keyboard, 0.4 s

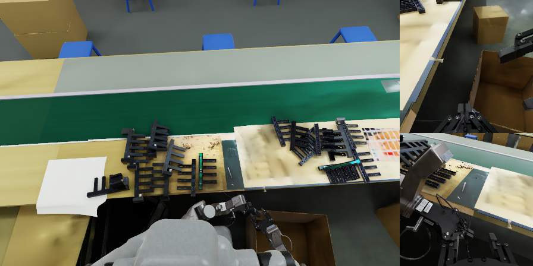R 257 1140 189, -35 33 88, 90 -13 41, 49. L 238 1216 248, 89 41 20, 22 0 -98, 2. Camera 1203, -1 87 48, 100 2 0

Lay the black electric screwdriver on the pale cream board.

R> d27 f44 s9 i1 e9 j5 z16 L> d11 r49 w10 i1 e2 l2 x2
